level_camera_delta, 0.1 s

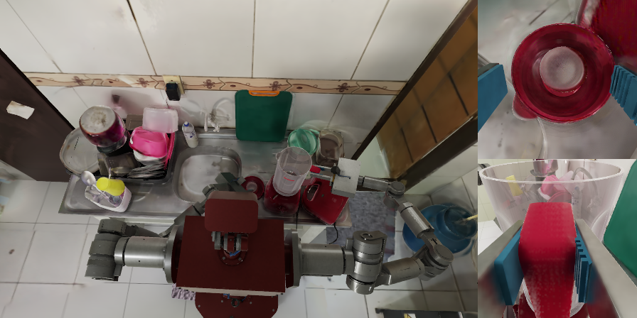R 299 1032 485, -92 22 34, 35 1 94, 26. L 23 1279 524, 50 78 38, 62 -2 -78, 74. Camera 1508, -1 89 46, 100 1 0

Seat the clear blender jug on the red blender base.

R500509499500500501474 L506520497497491507501
